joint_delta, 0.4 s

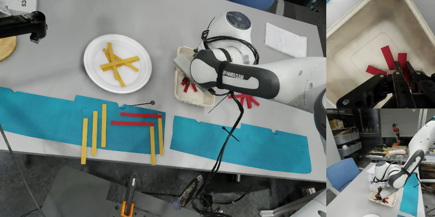R joints -33 61 36 -99 -56 141 62, 629 29 21, 0 0 -100, 44 90 0, 11. Camera 53 246 865, 45 -17 -88, 27 -91 31

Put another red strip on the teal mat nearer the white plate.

R447415575426529453433489
